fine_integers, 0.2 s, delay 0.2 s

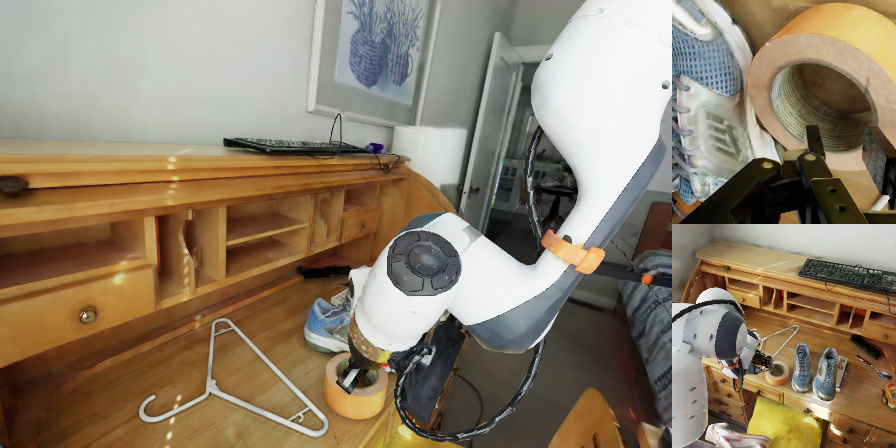R 551 24 88, 37 -45 -82, 6 89 -46, 30. Camera 345 464 473, 52 -81 -26, -83 -56 9
55107,2437,8838,-378,26788,-6643,3002

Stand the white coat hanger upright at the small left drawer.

59335,5512,10556,-12570,25370,-6764,3001
